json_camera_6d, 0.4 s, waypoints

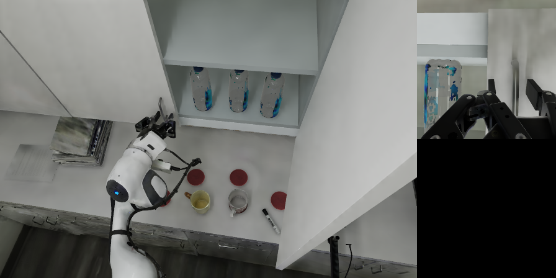R -151 -80 1003, 26 -64 73, -97 -16 20, 44. Camera 1408, -7 -50 -87
{"arm": {"position": [-0.151, -0.080, 1.003], "rotation": [0.006, 0.755, 0.656, -0.967, -0.163, 0.197], "gripper": 0.044}}

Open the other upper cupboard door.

{"arm": {"position": [-0.159, -0.088, 0.993], "rotation": [0.001, 0.740, 0.673, -0.973, -0.154, 0.170], "gripper": 0.044}}
